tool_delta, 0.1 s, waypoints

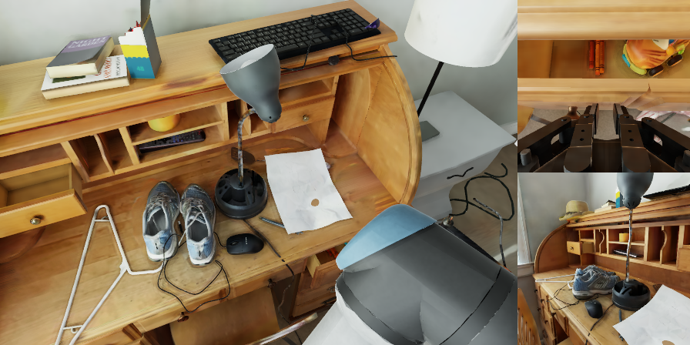R 312 943 431, -17 88 44, 93 0 36, 19. Camera 876, 0 76 65, 100 -1 0

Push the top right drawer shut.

R528499515500498500499
